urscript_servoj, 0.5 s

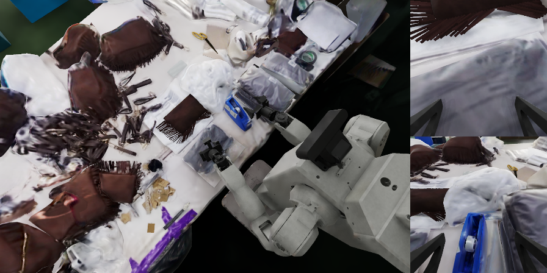R joints 31 -2 -2 126 -5 -25 -1, 443 -245 206, 94 -2 -35, -3 -100 -3, 89. L joints -16 5 -14 -107 -1 47 1, 479 85 59, 65 -19 -73, -29 -96 0, 89. Camera 260 341 1421, 19 -21 -96, -75 -66 -1
servoj([0.5411, -0.0429, -0.0388, 2.1941, -0.0907, -0.4396, -0.0152]) # right
rq_move(3) # right
servoj([-0.2777, 0.0853, -0.2504, -1.8636, -0.0139, 0.8226, 0.0253]) # left
rq_move(2) # left

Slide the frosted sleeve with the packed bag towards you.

servoj([-0.2796, 0.0844, -0.2510, -1.8275, -0.0154, 0.7789, 0.0219]) # left
